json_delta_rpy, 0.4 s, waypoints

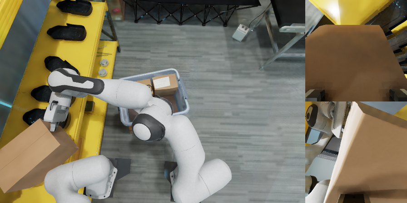R 182 418 351, -97 11 -20, 22 24 -94, 0. L -28 608 366, 55 -43 -71, 64 77 3, 70. Camera 72 -49 1120, 33 2 -94, 6 -100 0

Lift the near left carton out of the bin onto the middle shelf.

{"right": {"position": {"x": -63.1, "y": 38.1, "z": 2.1}, "rotation": {"roll": -6.1, "pitch": 5.9, "yaw": -2.1}}, "left": {"position": {"x": -36.5, "y": 35.6, "z": -4.3}, "rotation": {"roll": -3.5, "pitch": -3.3, "yaw": -4.1}}}
